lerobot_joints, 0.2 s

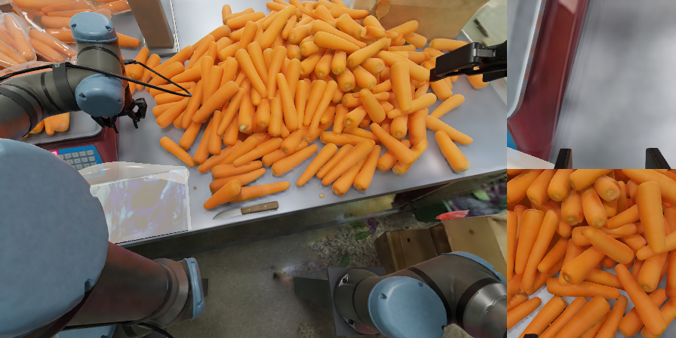R joints -74 -55 -110 -78 82 15, 378 -369 428, 48 -2 -88, -3 -100 1, 87. L joints -75 -97 -115 -59 105 -12, 483 365 131, -6 25 -97, 44 -86 -25, 51. Camera 72 -5 747, 40 -2 -92, -2 -100 1
{"right_j1.pos": -73.7, "right_j2.pos": -55.1, "right_j3.pos": -110.5, "right_j4.pos": -78.4, "right_j5.pos": 82.3, "right_j6.pos": 15.5, "right_grip.pos": 100, "left_j1.pos": -74.7, "left_j2.pos": -97.3, "left_j3.pos": -114.8, "left_j4.pos": -58.9, "left_j5.pos": 105.4, "left_j6.pos": -12.0, "left_grip.pos": 58}

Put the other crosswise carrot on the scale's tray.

{"right_j1.pos": -73.7, "right_j2.pos": -55.1, "right_j3.pos": -110.5, "right_j4.pos": -78.4, "right_j5.pos": 82.3, "right_j6.pos": 15.5, "right_grip.pos": 100, "left_j1.pos": -76.7, "left_j2.pos": -99.2, "left_j3.pos": -117.4, "left_j4.pos": -55.6, "left_j5.pos": 98.0, "left_j6.pos": -26.6, "left_grip.pos": 57}
